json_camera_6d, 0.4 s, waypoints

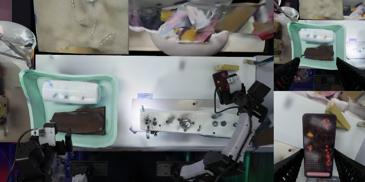R 438 -9 996, -11 -36 93, 95 -32 -1, 76. L -310 160 785, -2 -52 85, 100 1 3, 94. Camera 1098, 1 3 -100
{"right": {"position": [0.438, -0.009, 0.996], "rotation": [-0.297, -0.879, -0.372, 0.949, -0.316, -0.010], "gripper": 0.076}, "left": {"position": [-0.310, 0.160, 0.785], "rotation": [0.023, -0.854, -0.521, 0.999, 0.007, 0.033], "gripper": 0.094}}

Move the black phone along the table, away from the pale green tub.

{"right": {"position": [0.513, 0.004, 1.036], "rotation": [-0.173, -0.931, -0.322, 0.982, -0.188, 0.016], "gripper": 0.035}, "left": {"position": [-0.310, 0.160, 0.785], "rotation": [0.023, -0.853, -0.521, 0.999, 0.007, 0.032], "gripper": 0.094}}
